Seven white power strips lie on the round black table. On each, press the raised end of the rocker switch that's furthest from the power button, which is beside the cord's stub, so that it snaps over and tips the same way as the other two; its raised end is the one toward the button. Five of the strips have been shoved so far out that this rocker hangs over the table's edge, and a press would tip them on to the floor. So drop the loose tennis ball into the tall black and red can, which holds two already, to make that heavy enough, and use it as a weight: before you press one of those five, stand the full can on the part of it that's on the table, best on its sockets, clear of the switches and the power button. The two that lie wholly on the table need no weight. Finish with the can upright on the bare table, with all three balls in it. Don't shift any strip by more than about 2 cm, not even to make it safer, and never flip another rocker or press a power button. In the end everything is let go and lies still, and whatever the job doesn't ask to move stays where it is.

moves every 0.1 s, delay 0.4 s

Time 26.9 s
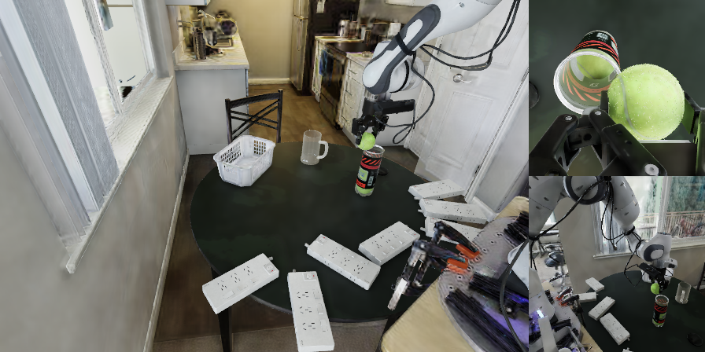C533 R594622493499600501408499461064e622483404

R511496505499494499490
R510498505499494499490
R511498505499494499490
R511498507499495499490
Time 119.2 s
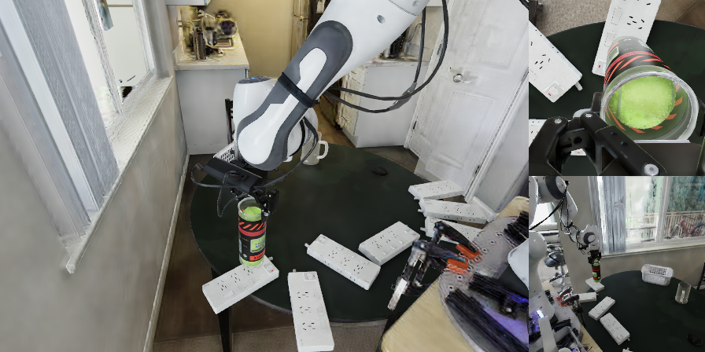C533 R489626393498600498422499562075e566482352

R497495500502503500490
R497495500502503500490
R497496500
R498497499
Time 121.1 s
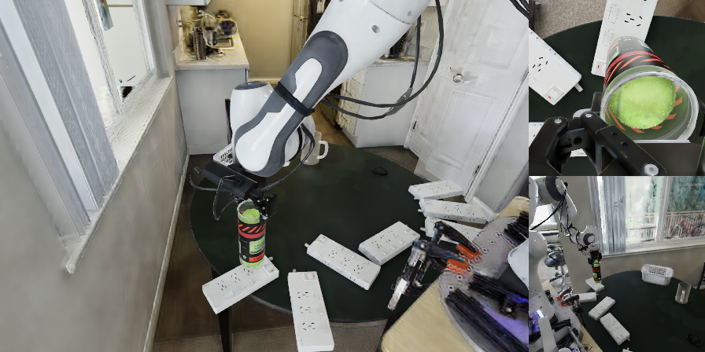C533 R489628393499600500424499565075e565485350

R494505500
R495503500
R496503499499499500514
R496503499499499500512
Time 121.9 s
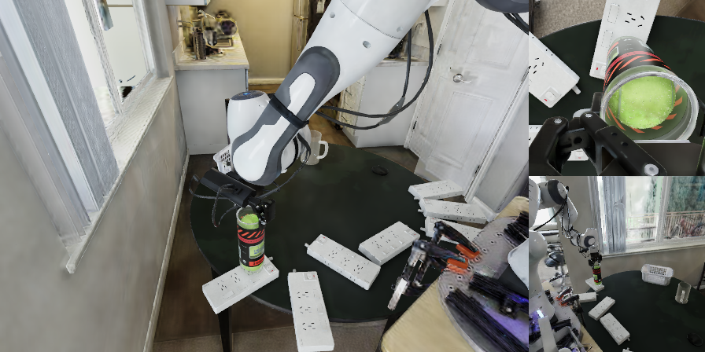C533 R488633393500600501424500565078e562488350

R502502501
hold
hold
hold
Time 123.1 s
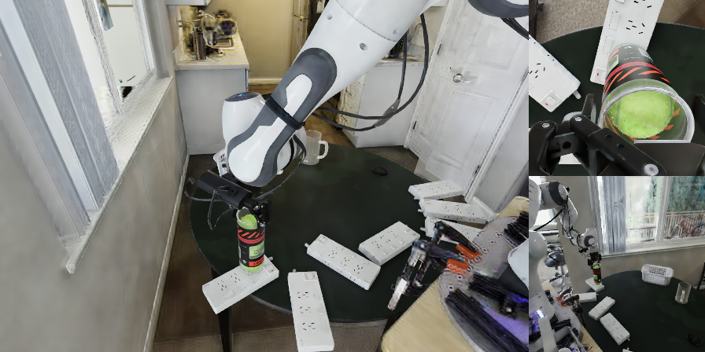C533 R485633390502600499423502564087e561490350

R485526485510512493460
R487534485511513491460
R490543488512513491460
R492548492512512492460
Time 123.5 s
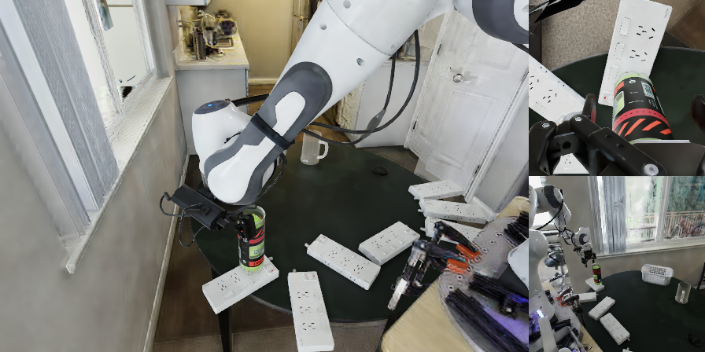C533 R477633377506600503427502568086e558494341

R495551497512512492460
R495541501510509494460
R494541504508506497465
R494538504506504499475
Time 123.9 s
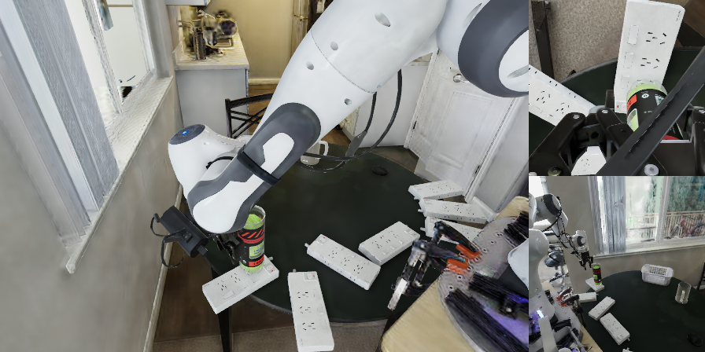C533 R475642372516598509435504576050e554505336

R495536503505503500484
R495532502504503500494
R495525502503502501500
R494520502503502501500
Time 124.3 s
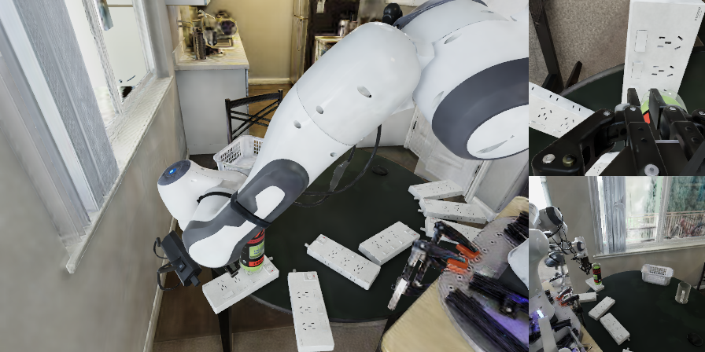C533 R476655371524596513441504581011e551519334

R494516502502502502500
R494513502502502502500
R494512501502502502500
R494511501502502502500
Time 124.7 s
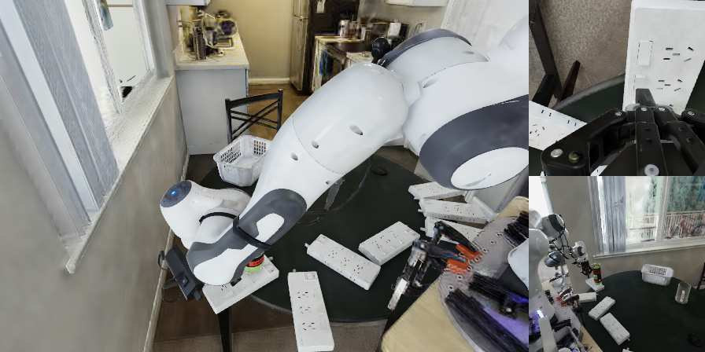C533 R477665371525596515441503581000e551528334

R495511500502502502500
R495511500502502502500
R495510500502502502500
R494507499501502502500
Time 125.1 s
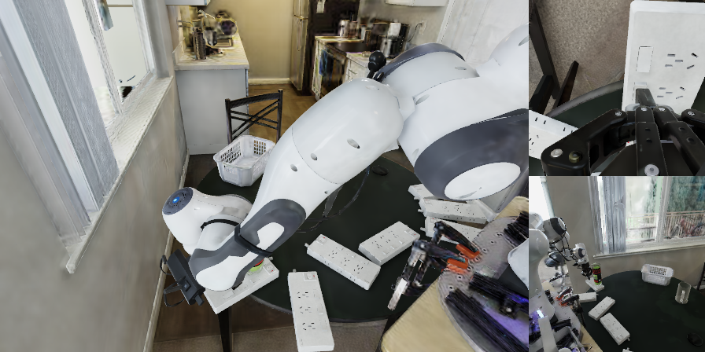C533 R477669372525595516441502581000e551532335

R494504499501502502500
R494501499501503502500
R495500499501503502500
R495500498501502502500
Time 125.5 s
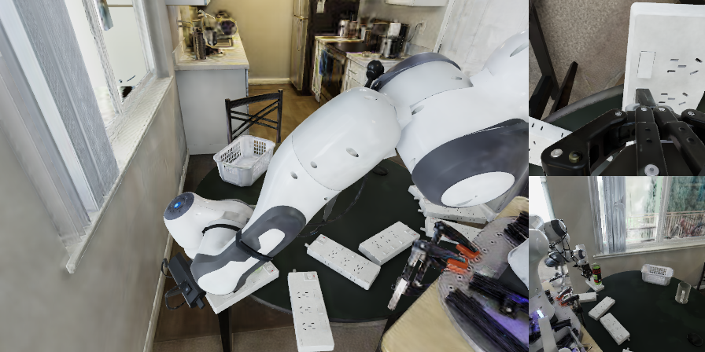C533 R478672372526595516441502581000e551535336

R496500498
R496501498
R497501498
R498501498
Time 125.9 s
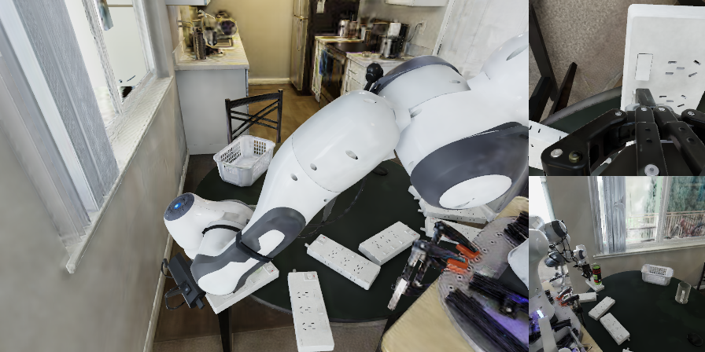C533 R477672372525595516442502581000e551536336

R499501498
hold
hold
hold
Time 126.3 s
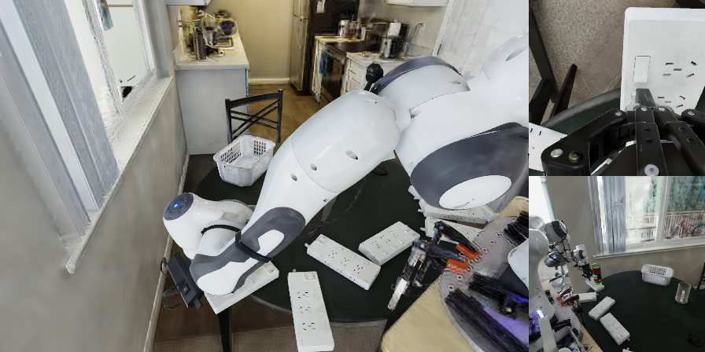C533 R476672372525596516443501582000e551536336

hold
R501500502
R501499502
hold
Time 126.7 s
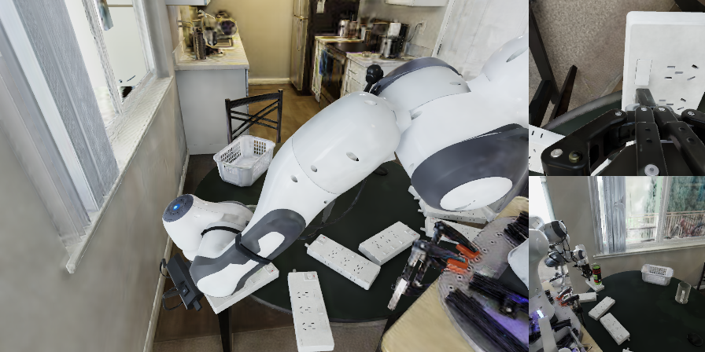C533 R476672371524596516443500582000e551536336

hold
hold
hold
R501503500
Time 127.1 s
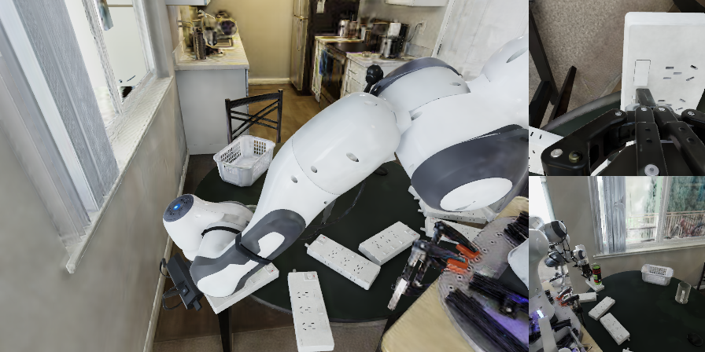C533 R476672372524596517443500582000e551537336

R500506500
R500507500
R498509499
R495510499
R493510499
R494507499
R494505500
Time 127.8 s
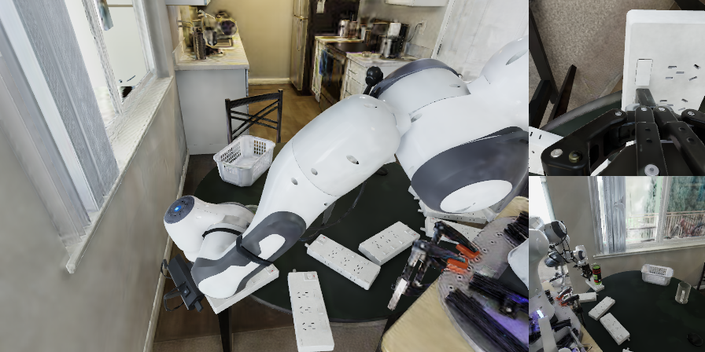C533 R477674372524595517443500582000e552538335

R495502501
R495502501
R496502501
R497502501
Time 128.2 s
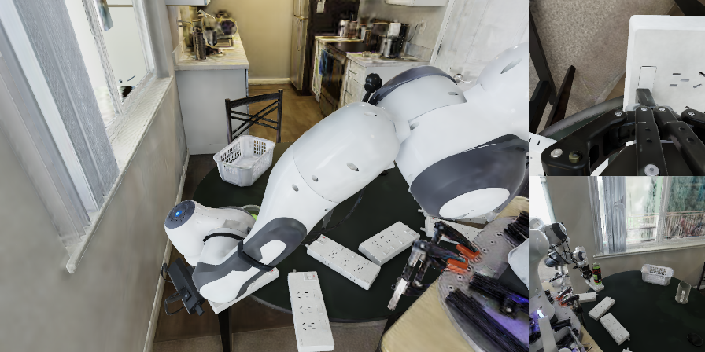C533 R476676371524596517442500581000e552539336

R498502501
R500502501
hold
R501502500
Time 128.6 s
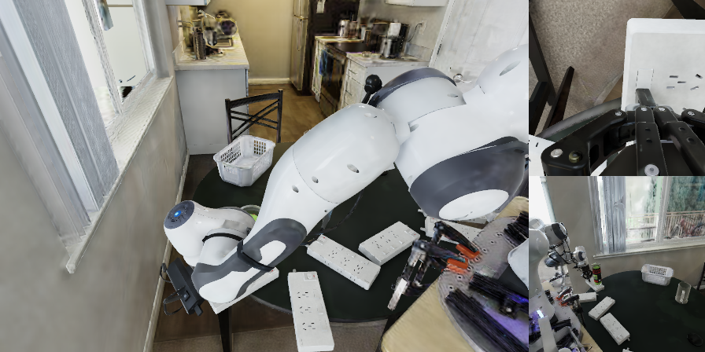C533 R475676371523596518442499581000e552540336

R501502499
R501501499
R501500498
R501500498
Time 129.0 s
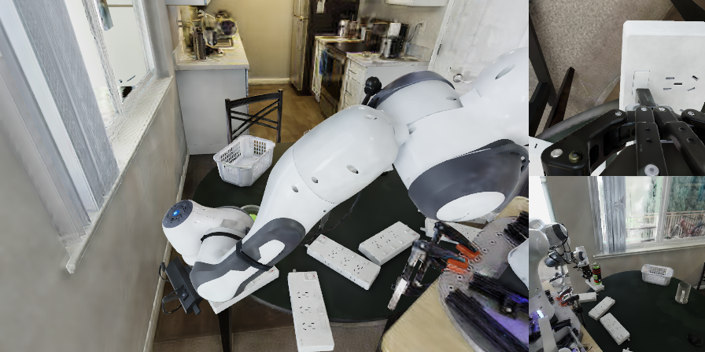C533 R475676372524596517442499582000e552541336

R501500498
R501500498
R496488498
R492476498
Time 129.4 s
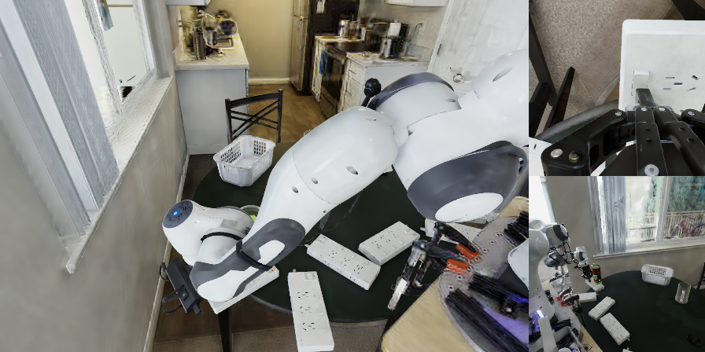C533 R475676372524596517443500582000e552542337

R489453498498497502540
R487432500496495504540
R493416502494491506540
R501407502492488507540
R511428499493490505540
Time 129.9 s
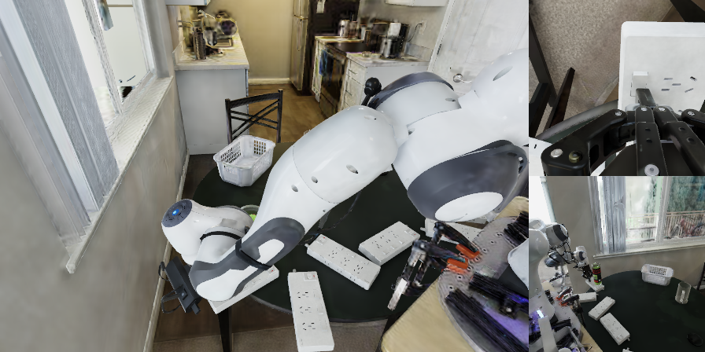C533 R473674372523596517443499582003e552538337

R519430497492490505540
R522430498491489507540
R530433511489485510538
R539435522487483512529
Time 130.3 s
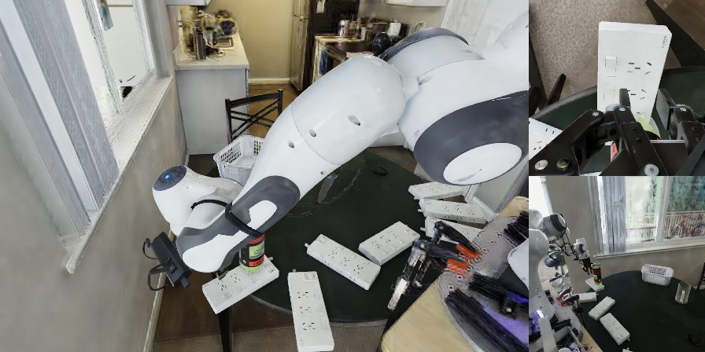C533 R466656374515598515437498578035e551525337

R541450523489485510520
R539465517492489507511
R531478507495492504500
R524487499497493503500
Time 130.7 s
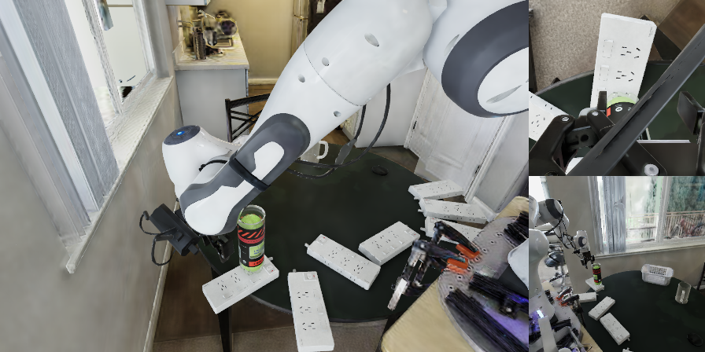C533 R468637377505600507428498569076e555504339

R518491498498494503500
R516491501498495504500
R516490504498496504500
R514488505499496503500
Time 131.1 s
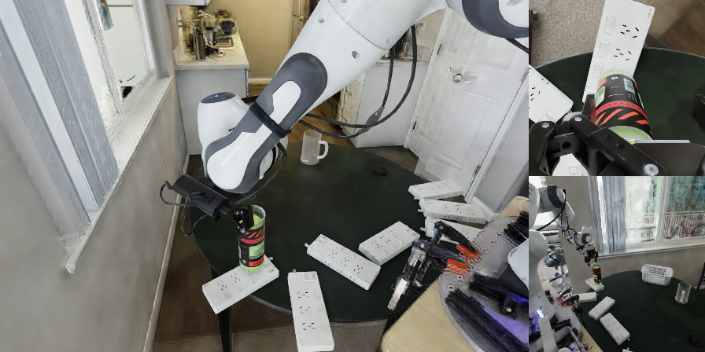C533 R475630384500600500423500564087e560492346

R512488504499497503500
R510488501500498502500
R509489499
R509490498
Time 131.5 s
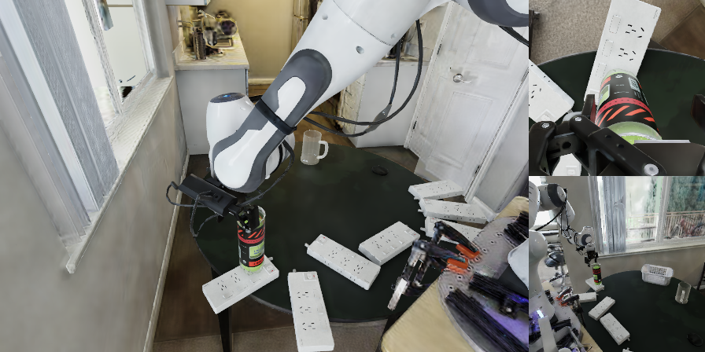C533 R477631384498600499421499561087e560491347

R509490499
R509491499
R509494499
R507498499
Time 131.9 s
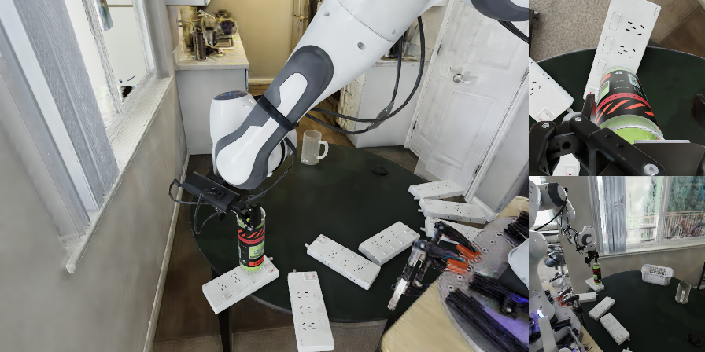C533 R478630385497600499421498561087e561489348

R504501499
R501502500
R499503500
R498502501
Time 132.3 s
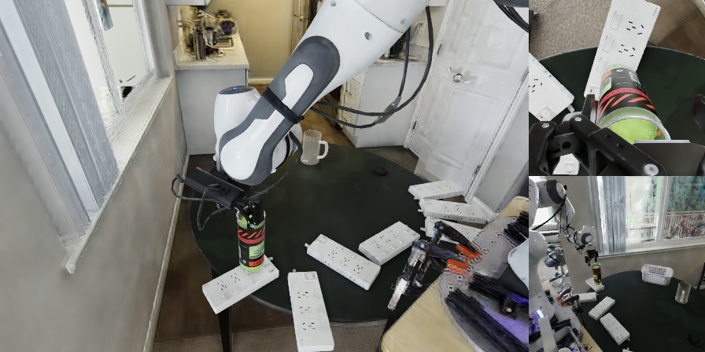C533 R479628385496600498420498560087e563487348

R497502502
R498502503
R498502503
R498502502
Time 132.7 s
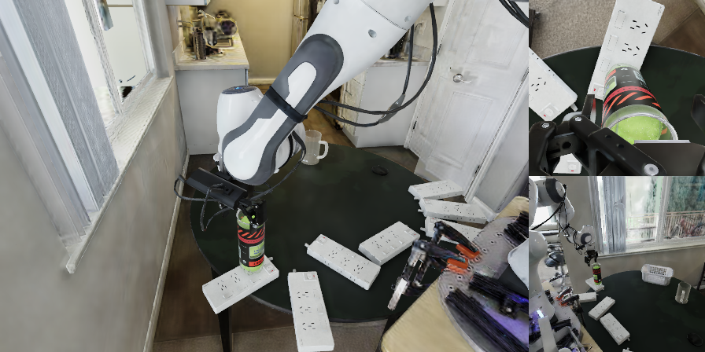C533 R481628384496600498420498560087e563486348

R498502502
R497502501
R497502501
R503507506
R509512512500502498500
R514513517500503498500
R516513520500503497500
R516509520500503498500
R516506520500503498500
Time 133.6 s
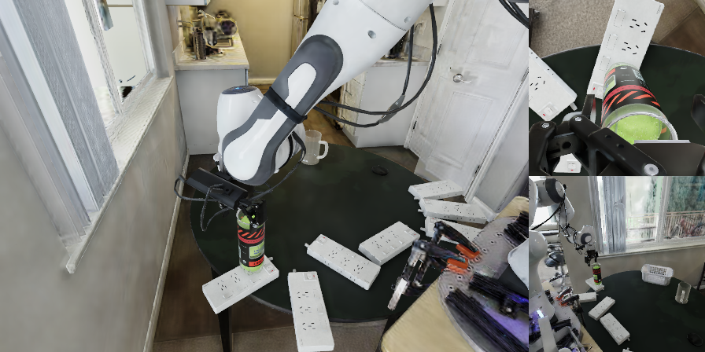C533 R481628385496600499420498560087e563486348

R512503513
R508501507
R505500501
R504500499
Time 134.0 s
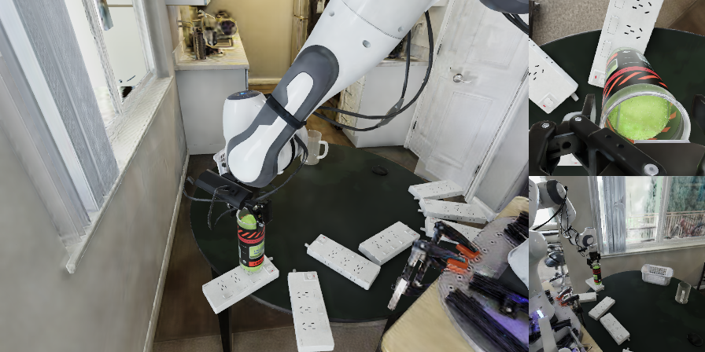C533 R485632391499600500422499563087e562488349

R504500499499499500460
R504500499499499500460
R504500499499499500460
R503499499499500500460
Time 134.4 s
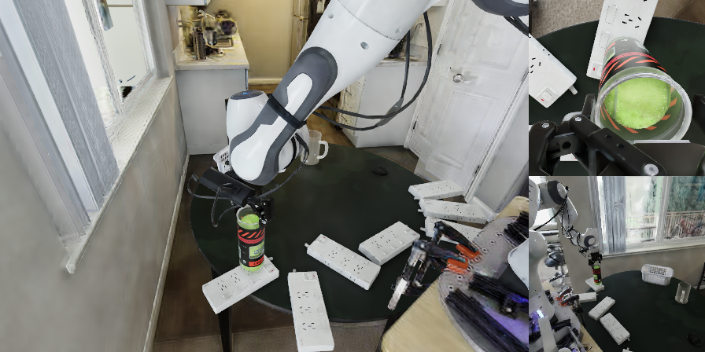C533 R487632393500600501423499564087e562489350

R503499499499500500460
R503499499499500500460
R503500498
R503500498
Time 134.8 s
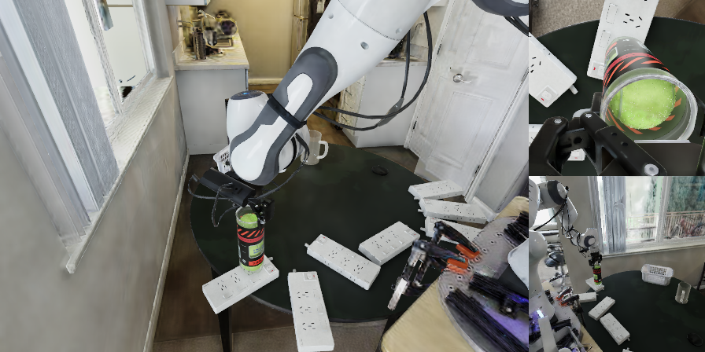C533 R487632394500600501423499564075e562488350

R502500498
R502500497
R502486498
R502473499
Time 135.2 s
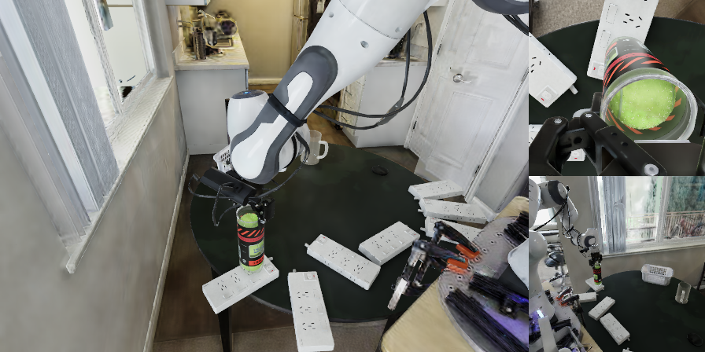C533 R487632394499600500423500564075e562488351

R500458516
R497444533
R496452547
R496466554
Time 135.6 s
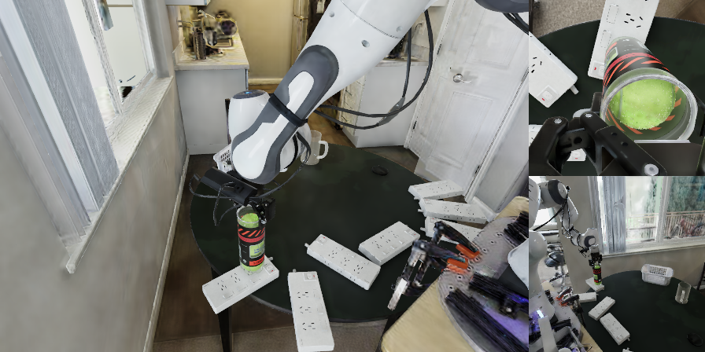C533 R488632394499600500423500564075e563487351

R494482556
R492493545
R489510538501500500490
R486525533
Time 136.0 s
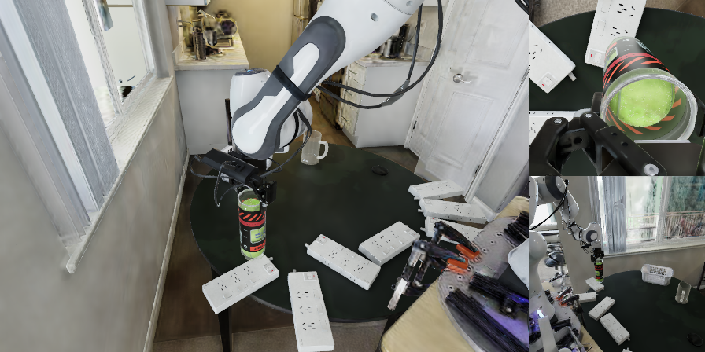C533 R488622401499600499423500564075e566483353

R485534529
R483528523
R482527517
R480523512
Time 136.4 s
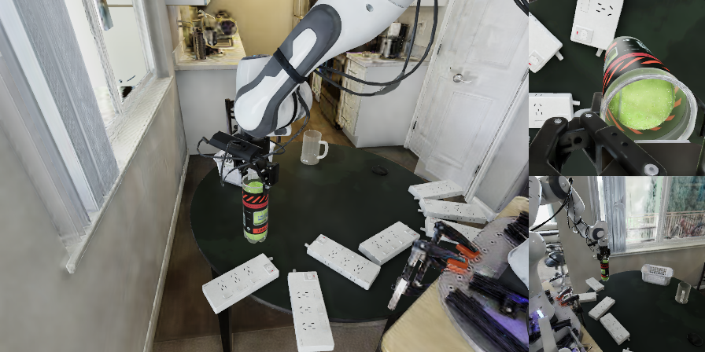C533 R490620414499600499424500565075e567484359

R480520509
R480518508
R481516509
R482513509502499502490
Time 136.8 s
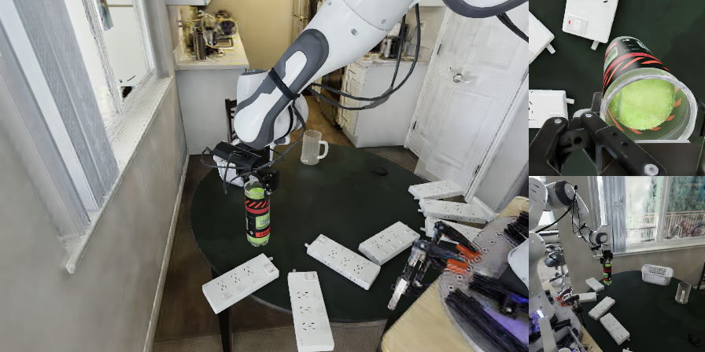C533 R491630418501600498424502564075e564491362

R483508509
R483507509
R483507509
R483508509
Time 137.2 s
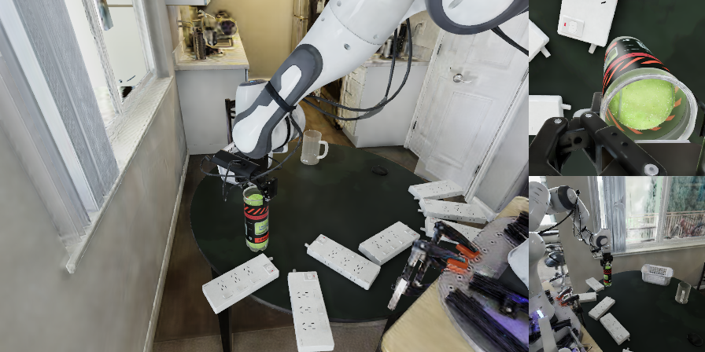C533 R490634417501600498423502564075e563495363

R483510508
R484507508
R484505508
R484502508
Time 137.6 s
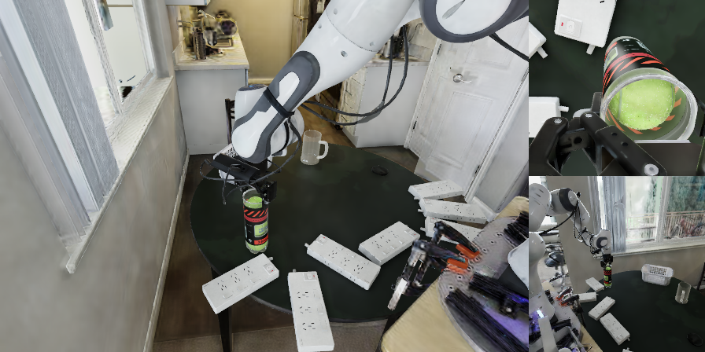C533 R490637418501600499423502564075e562497363

R484501508
R485501508
R485501508
R487501507
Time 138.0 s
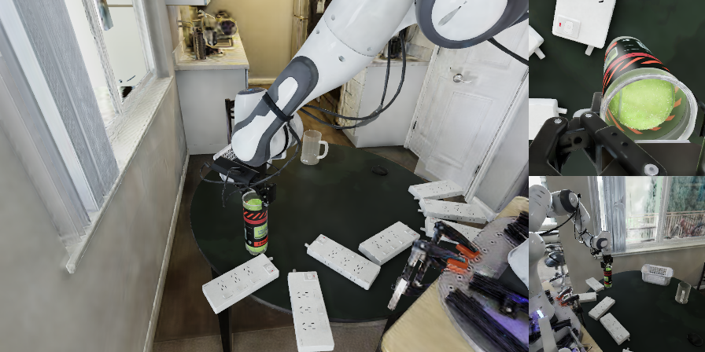C533 R489639418501600499423502564075e561499363

R491501505
R495501504
R499501502
hold
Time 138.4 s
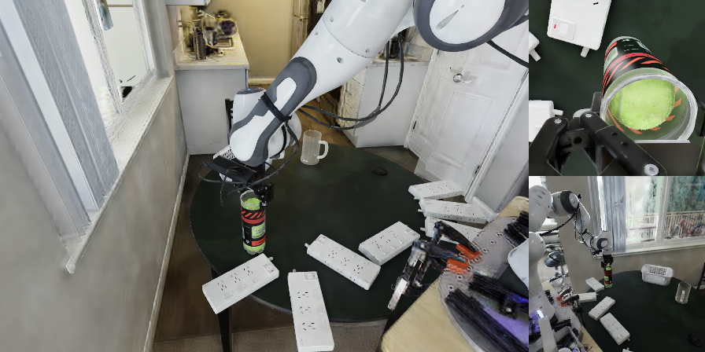C533 R487639419500600499423501564075e561499364

R502501501
R503501500
R503501500
R503501500
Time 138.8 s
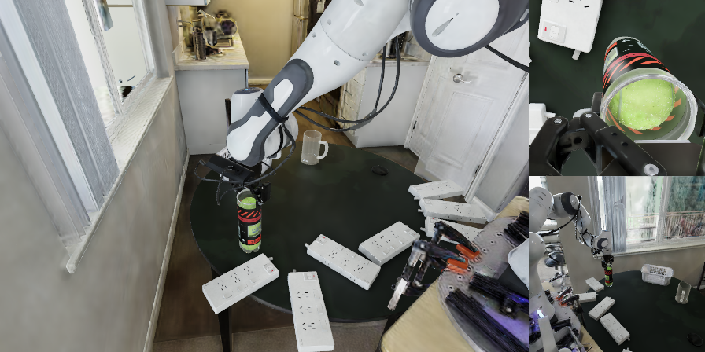C533 R485639419499600500423499564075e560501364

R503501500
R503501500
R503501500
R502501500
R502501499
R502501499
R502501499500500498514
R502501499500500499512
R502501499500500499512
R501500499499500499507
R498497498
R496495498
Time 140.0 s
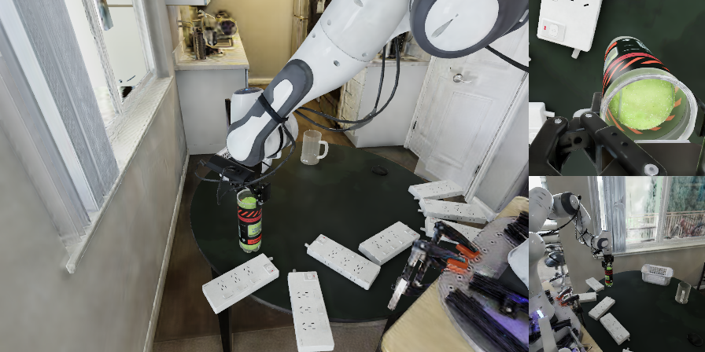C533 R485639420499600500423499563078e560501364

R496494498
R497495498
R499497498
R500498498
